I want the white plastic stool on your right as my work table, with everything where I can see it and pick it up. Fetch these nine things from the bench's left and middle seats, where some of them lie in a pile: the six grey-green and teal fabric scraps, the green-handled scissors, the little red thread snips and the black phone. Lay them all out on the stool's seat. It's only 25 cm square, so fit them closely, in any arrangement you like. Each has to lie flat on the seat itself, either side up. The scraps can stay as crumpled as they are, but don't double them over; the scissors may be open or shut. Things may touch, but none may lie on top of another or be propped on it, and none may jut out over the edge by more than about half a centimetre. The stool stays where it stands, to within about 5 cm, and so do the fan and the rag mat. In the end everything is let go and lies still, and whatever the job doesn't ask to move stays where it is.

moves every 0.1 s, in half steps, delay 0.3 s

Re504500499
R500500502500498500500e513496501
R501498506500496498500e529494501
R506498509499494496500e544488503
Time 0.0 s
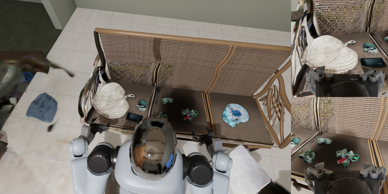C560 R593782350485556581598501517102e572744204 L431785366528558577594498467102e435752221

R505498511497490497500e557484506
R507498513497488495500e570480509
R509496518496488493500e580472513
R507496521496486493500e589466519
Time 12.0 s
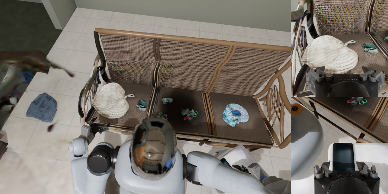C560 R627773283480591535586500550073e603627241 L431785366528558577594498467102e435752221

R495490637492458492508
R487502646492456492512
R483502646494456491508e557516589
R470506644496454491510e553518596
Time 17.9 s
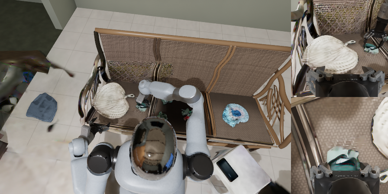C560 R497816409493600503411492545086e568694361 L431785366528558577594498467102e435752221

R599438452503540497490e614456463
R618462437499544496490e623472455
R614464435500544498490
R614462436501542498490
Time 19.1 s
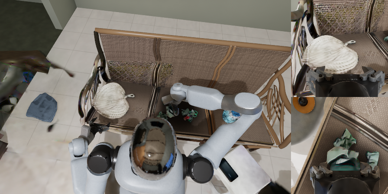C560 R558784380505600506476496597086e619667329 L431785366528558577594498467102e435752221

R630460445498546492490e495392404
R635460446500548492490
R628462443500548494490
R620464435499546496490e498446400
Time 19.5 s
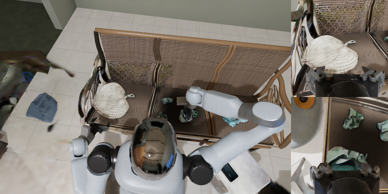C560 R580778367508600501509498600086e625654310 L431785366528558577594498467102e435752221

R617466432499546496490e493452399
R610470421500544498490
R604474412500540500490
R591480401500536502490e466454397
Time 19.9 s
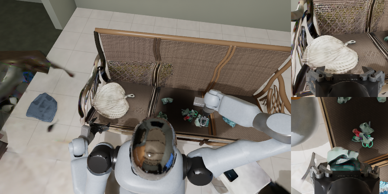C560 R604771354511599496540499591086e625642290 L431785366528558577594498467102e435752221

R583482395502534501490e441434414
R579484379501530498490
R565490374504526499490
R548498370504520501490e421446431
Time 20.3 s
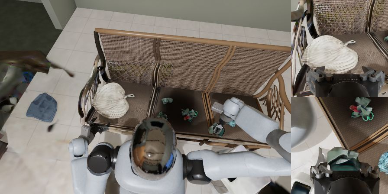C560 R623767336509599494562499578086e621635270 L431785366528558577594498467102e435752221

R541500366504518501490e414446445
R536502355504518501490
R531506358507516502490
R527508359507514502490
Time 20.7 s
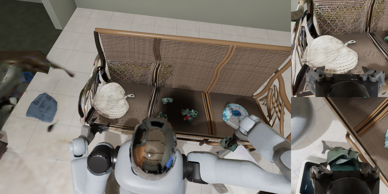C560 R634766311508600496572497569086e607626254 L431785366528558577594498467102e435752221

R527506361504514501490e444482467
R525506362504516501490e451486477
R529506359504516501490
R528504380504514501490
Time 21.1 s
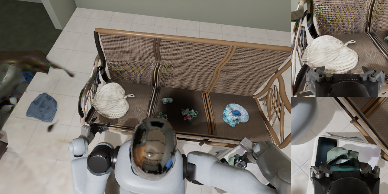C560 R639767284507600501577494563086e594621244 L431785366528558577594498467102e435752221

R525502401504512501490
R516502447504508499490
R509500477e499498502
R503500495e502496510
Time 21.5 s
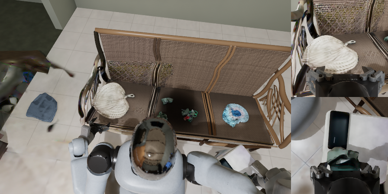C560 R644768261506600504582493557086e588620239 L431785366528558577594498467102e435752221

R501500496
hold
hold
hold
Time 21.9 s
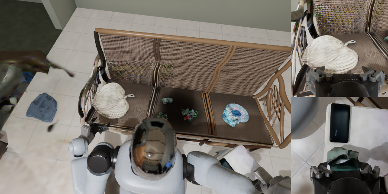C560 R645767259507600505583492556086e588621238 L431785366528558577594498467102e435752221

R497524497
R492548494498498500490
R488556495
R490550500
R494538501
R496530501
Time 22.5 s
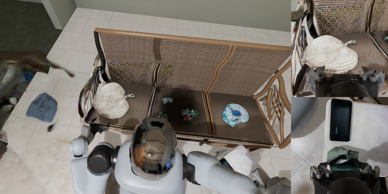C560 R645774258507600504582492556086e593623238 L431785366528558577594498467102e435752221

R500516498500500500514
R500506498500500500510
R502500500500500500508
hold
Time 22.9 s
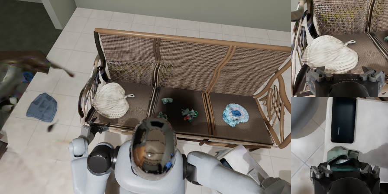C560 R644780258506600504582493556087e598626237 L431785366528558577594498467102e435752221

hold
hold
hold
hold
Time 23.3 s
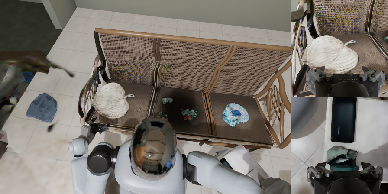C560 R644780258506600504583493556095e596625238 L431785366528558577594498467102e435752221

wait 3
R500464500
R500428500
R497422544502496500500
R485438588502494501500
R473468624501490504500e500478551
R471490633501488504500e527488559
R464502637500484506500
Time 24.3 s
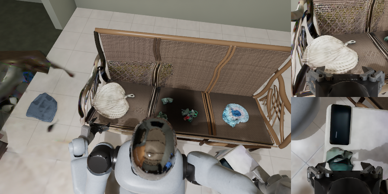C560 R643767266505600505582493557095e591620241 L431785366528558577594498467102e435752221

R465502639500486506500
R465502641501486506495
R467502640501486506495
R465504639501486506495e552516569
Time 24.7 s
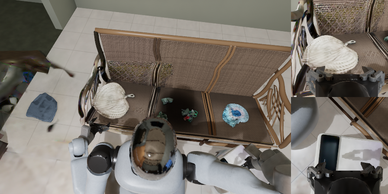C560 R637766293501600506578496562095e596619250 L431785366528558577594498467102e435752221

R460508638501486506500e552518578
R448514629501486504500
R435518626501488506500
R419526615501486506500
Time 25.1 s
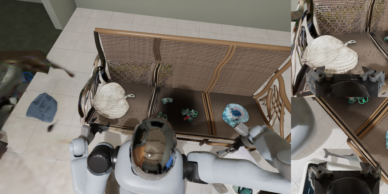C560 R630767321496600507573498568090e607623262 L431785366528558577594498467102e435752221

R412532609503486505500
R398538594503486505500e526530595
R389544583501488506500e512526606
R384550564499486504500
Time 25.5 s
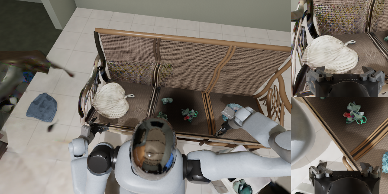C560 R615771344492599508567499574090e616630277 L431785366528558577594498467102e435752221

R380552555501486504500
R374554548501488504500e476524617
R370556543499488504500e458522628
R372558540499486504500
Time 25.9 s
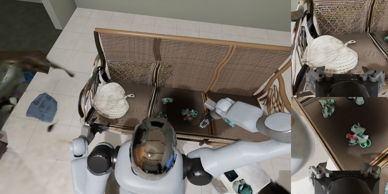C560 R594780361489599511562498579090e617636297 L431785366528558577594498467102e435752221

R375556544499486504500
R375554546499488504500e436540615
R374554548501488504500e424540610
R394548539501488504500
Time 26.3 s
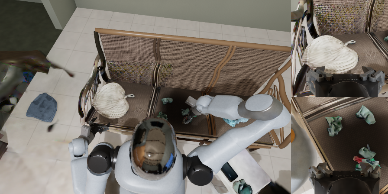C560 R568790371485598510556500583090e610642319 L431785366528558577594498467102e435752221

R411542531501490504500
R453524518
R482510502
hold
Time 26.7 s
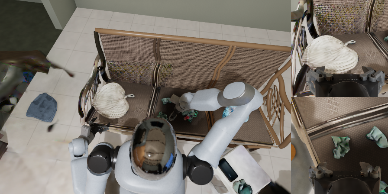C560 R547799380482598510550500587090e600649336 L431785366528558577594498467102e435752221

Re491496504
R494524501
R489548507500502498500
R483568506
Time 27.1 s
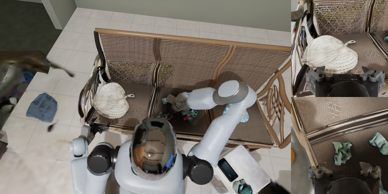C560 R545800380481598510549500587090e597652340 L431785366528558577594498467102e435752221

R479574505
R482566502
R486554501e501554522
R488544503e508550516
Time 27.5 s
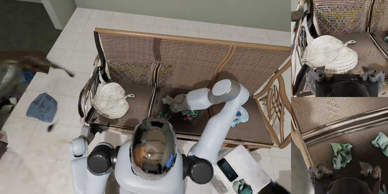C560 R542811382482598511550499587090e594659345 L431785366528558577594498467102e435752221

R490542502
R494526500498502500460
R496510499500502500460
R496502501500500500463
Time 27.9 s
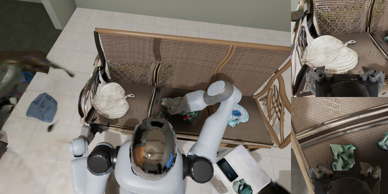C560 R540820383482598510550500587090e593668349 L431785366528558577594498467102e435752221

R497502497500500500483
R497502497500500500484
R497502497500500500484
R497500495498498500484
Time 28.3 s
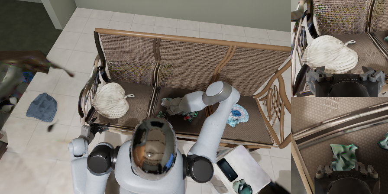C560 R540821383482598511551500586060e593670350 L431785366528558577594498467102e435752221

R499500496
hold
hold
hold
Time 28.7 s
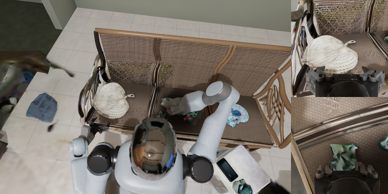C560 R540821383482598510550500587060e593670350 L431785366528558577594498467102e435752221

R500466500
R500432500
R516394496502504500490
R531376490
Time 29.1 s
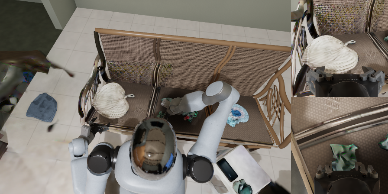C560 R540820382482598509550501587060e594666348 L431785366528558577594498467102e435752221

R568396475502508501490
R600424463502512501490
R617442448500516500490e557434399
R617442448500516500490e546436394
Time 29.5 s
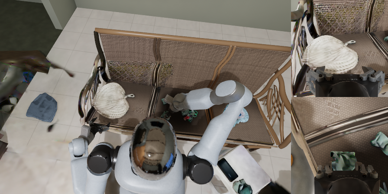C560 R546799380482598511552500585060e600653337 L431785366528558577594498467102e435752221

R619442450500514500490
R618444452502516500490
R616444452502516500490
R615444451502516500490
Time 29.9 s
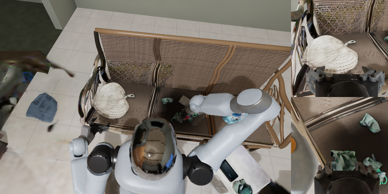C560 R570788369483598511560501580060e611641316 L431785366528558577594498467102e435752221

R618444452502516500490e501458390
R615446451502516501490e489460400
R620450445502516500490
R621454441501518498490
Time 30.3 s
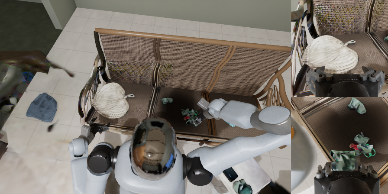C560 R593778358484598513567501574060e617634294 L431785366528558577594498467102e435752221

R619460431501518498490
R615466426502518500490
R612474419502518500490
R610480413501518498490
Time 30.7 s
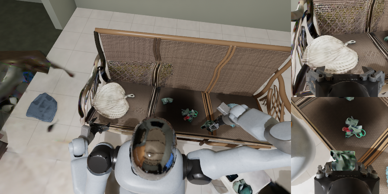C560 R615770346486598515574501567060e613627277 L431785366528558577594498467102e435752221

R604486404500518498490
R600492399500516498490e485492475
R595498394500516500490e491496482
R592504388500516498490
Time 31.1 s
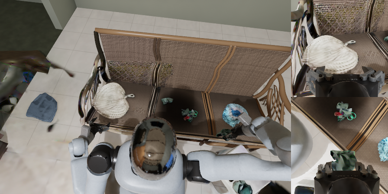C560 R636766328487598517581501558060e610625267 L431785366528558577594498467102e435752221

R577506404500514498490
R559506421500512500490
R532502457500506500490
R513500484
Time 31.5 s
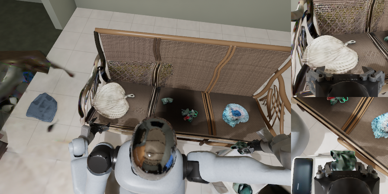C560 R653766308490598518586500550060e609624263 L431785366528558577594498467102e435752221

hold
hold
hold
hold
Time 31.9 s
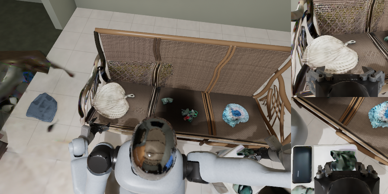C560 R657766302490598518588500548060e611627260 L431785366528558577594498467102e435752221

hold
R494512516512500507490
R487524530524502515490
R492532516524504515490
R500530500519502510490
R508528490514502507490
R511526485510502506490
R511526485505502505490
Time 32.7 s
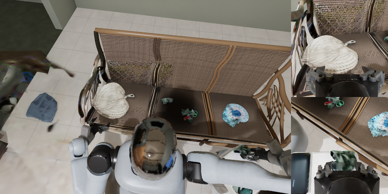C560 R655771306482593533588500548060e616632256 L431785366528558577594498467102e435752221

R507526488
R506524490
R506524492
R505514495
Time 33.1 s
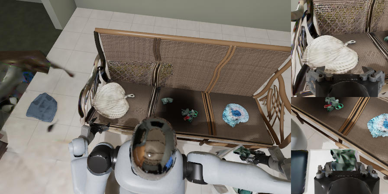C560 R656777304479590538588501548060e620637254 L431785366528558577594498467102e435752221

R501506498
hold
hold
R500500498502500500520
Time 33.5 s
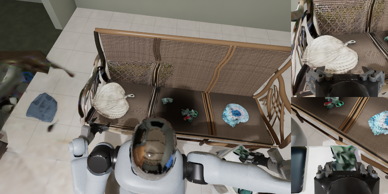C560 R657779303479590538588501548060e622639254 L431785366528558577594498467102e435752221

R500500498502500500520
R500500498500500500516
R500500500500500500505
hold
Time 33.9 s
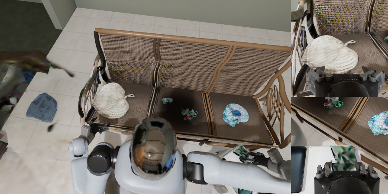C560 R657779303479590538588501548074e622640254 L431785366528558577594498467102e435752221

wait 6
R500468500
R500434500
R480426536497490497500
R453438567494480493500
